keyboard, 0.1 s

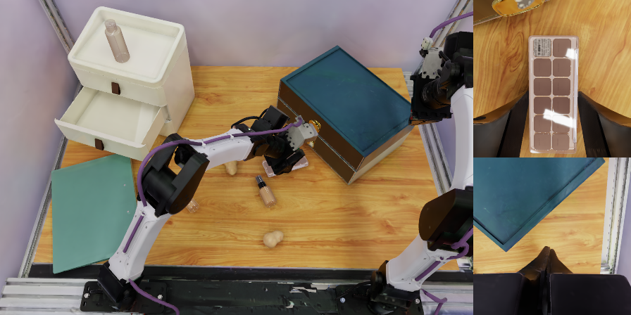R 408 693 511, 4 88 48, 100 0 -8, 0. L 142 938 539, 64 73 22, 34 -1 -94, 53. Camera 960, 0 86 51, 100 0 0

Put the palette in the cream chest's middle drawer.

L> a1 f1 s1 x6
